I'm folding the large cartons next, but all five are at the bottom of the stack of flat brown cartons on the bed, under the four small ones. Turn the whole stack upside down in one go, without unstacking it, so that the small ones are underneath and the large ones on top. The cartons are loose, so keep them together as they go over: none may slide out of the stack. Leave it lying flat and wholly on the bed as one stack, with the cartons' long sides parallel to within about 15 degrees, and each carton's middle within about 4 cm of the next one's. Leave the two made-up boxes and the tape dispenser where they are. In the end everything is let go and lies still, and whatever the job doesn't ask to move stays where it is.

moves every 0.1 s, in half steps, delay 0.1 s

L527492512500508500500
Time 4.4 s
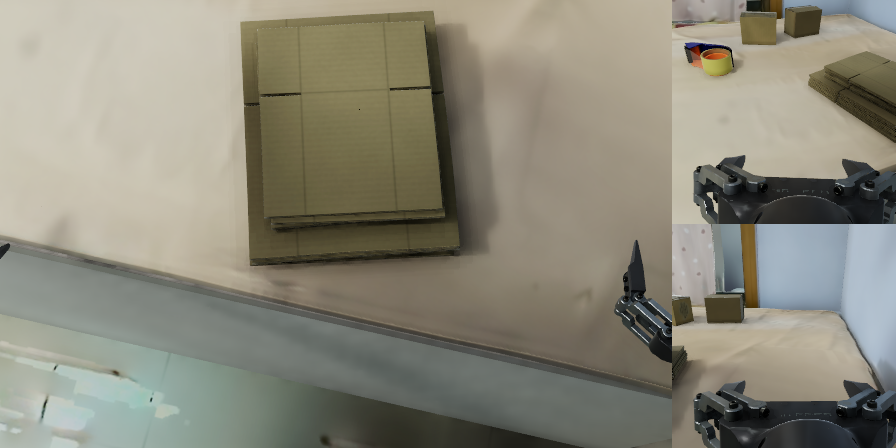C572 R584706313508528596600499492103e563683152 L416705318547556568582500443104e414680188

L554484526500516500500
L569478532502522500500e442476527
L567484533496520504500e428464530
L563496529489518511500
L569492530489518513500
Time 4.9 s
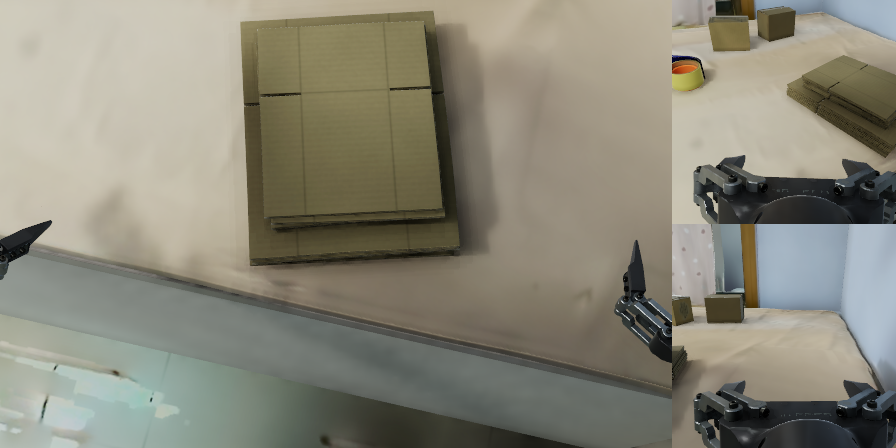C572 R584706313508528596600499492103e563683152 L429702325555559559574499432104e404676194

L567492535491518513500
L569492534491518513500e411434569
L565494535491516513500e370356575
L562506525489516515500
L562514523489516515500
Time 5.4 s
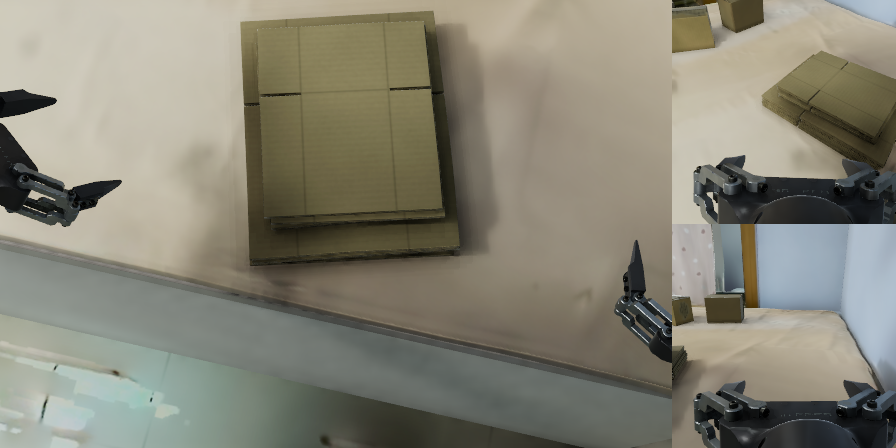C572 R584706313508528596600499492103e563683152 L446699334556569546563501423104e382658213

L562510525489516515500e444376621
L561506529491516515500e463370633
L559506531491516515500
L557508531491514515500
L551508536493514519500
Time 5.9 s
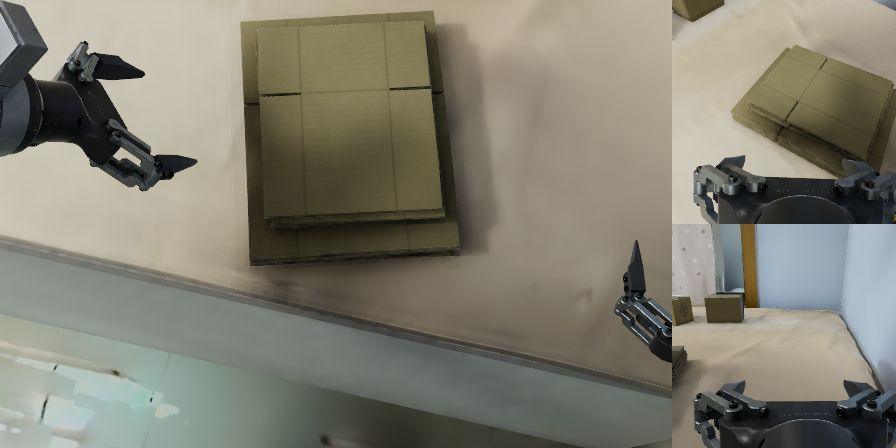C572 R584706313508528596600499492103e563683152 L464700341554578532552499414104e372622246

L549514532494514521500
L556516527493514517500
L561512529493514515500
L563510531493516517500e602436598
L563510531493516517500e608444590
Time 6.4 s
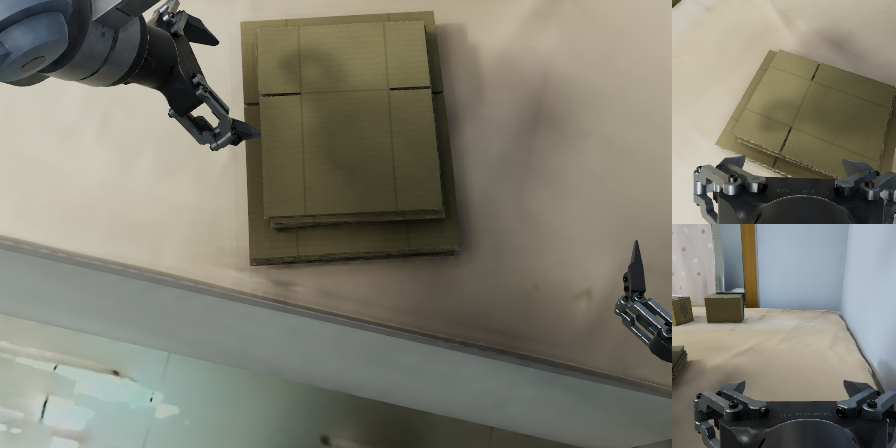C572 R584706313508528596600499492103e563683152 L480702348545587520540501408104e391587279

L561508531495516516500
L559510529495516516500
L554508524497514514500
L538504521499510510500e583472535
L529504514499508510500e578470526
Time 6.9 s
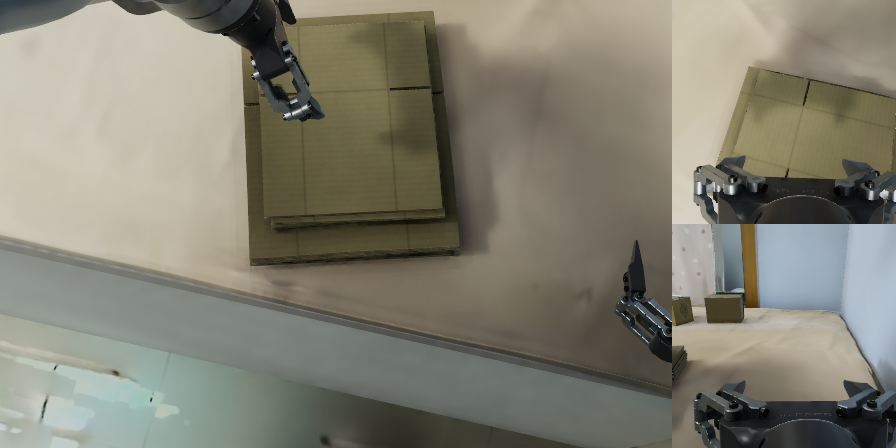C572 R584706313508528596600499492103e563683152 L496704354535593510526501403104e416578297

L525504512499508512500
L525502510499508508500
L521504506498506506500
L515502507498504506500e553482508
L514502505498504504500e555478506
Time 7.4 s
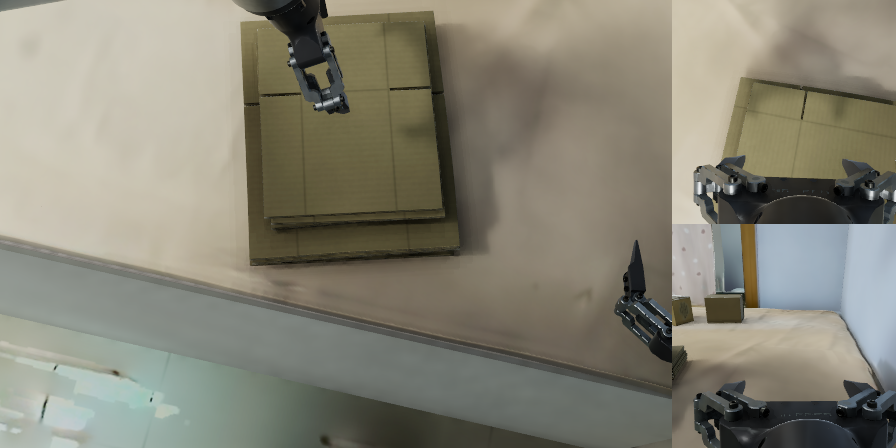C572 R584706313508528596600499492103e563683152 L502705355529595507520501402104e429575302

L507500507500504506500
L505500508
L510500503500502504500
L510502503500504504500e534488501
L510502501e536488501
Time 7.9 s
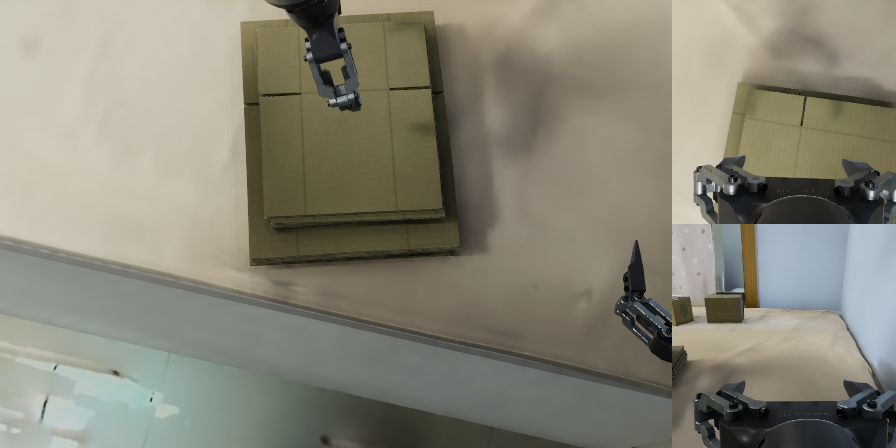C572 R584706313508528596600499492103e563683152 L504706356526596506517501401104e438572303

L500500504
L498498504
hold
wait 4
L528500502498502502500
L558500503498504504500
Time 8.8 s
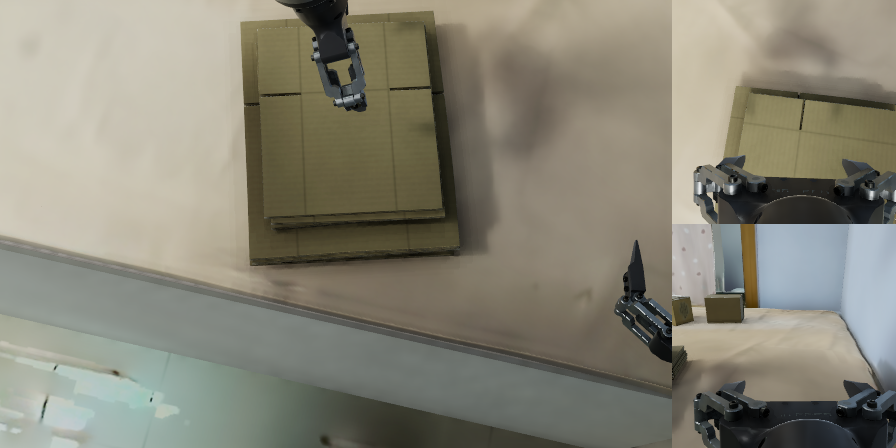C572 R584706313508528596600499492103e563683152 L506706357525597505516501401104e443571303

L556500503
L553504506500502504500
L559508507501502508500
L558504501500504504500
L551510506498504504500
